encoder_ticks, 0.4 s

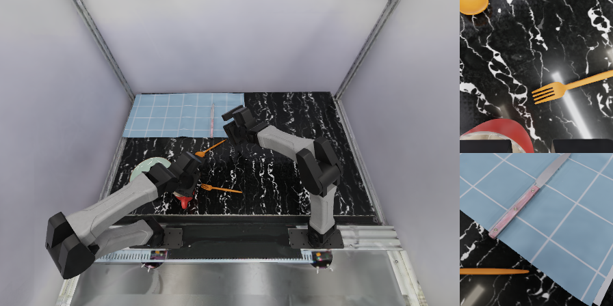R joints 36 116 85 -14 0 0, 417 -3 68, 57 41 -71, 59 -81 0, 44. L joints -43 63 46 -51 -7 -16, 156 172 92, 36 -18 -92, -43 -90 1, 3. Camera -116 9 853, 51 1 -86, 0 -100 -1
2459,3365,3012,1886,2047,2049,44,1564,2760,2574,1469,1973,1865,3

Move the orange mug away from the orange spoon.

2459,3365,3012,1886,2047,2049,44,1561,2753,2565,1481,1961,1857,0
